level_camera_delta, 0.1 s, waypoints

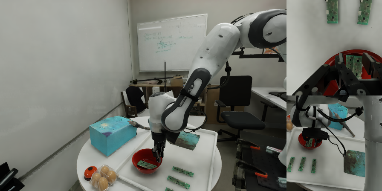R 63 507 603, 2 100 -1, -49 0 -87, 39. Camera 590, -1 27 96, 100 5 0

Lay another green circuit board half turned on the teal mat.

R568500486501501502499
